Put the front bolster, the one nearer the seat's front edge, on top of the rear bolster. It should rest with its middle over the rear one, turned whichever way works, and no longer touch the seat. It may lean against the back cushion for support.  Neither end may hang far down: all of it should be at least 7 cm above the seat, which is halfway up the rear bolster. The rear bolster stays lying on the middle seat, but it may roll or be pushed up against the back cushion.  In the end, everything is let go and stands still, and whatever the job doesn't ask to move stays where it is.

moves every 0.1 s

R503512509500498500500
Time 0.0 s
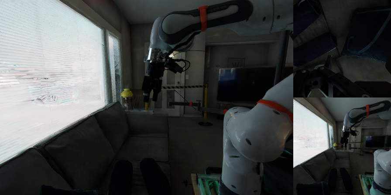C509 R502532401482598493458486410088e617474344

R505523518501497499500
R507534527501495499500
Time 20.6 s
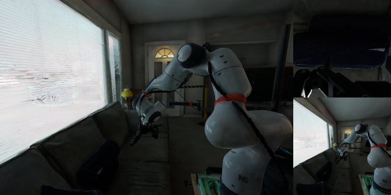C509 R470618479440580508486500401088e557487411

hold
hold
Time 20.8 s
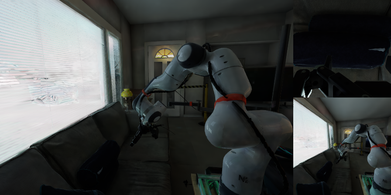C509 R470618479440580508486500401088e557487411

done
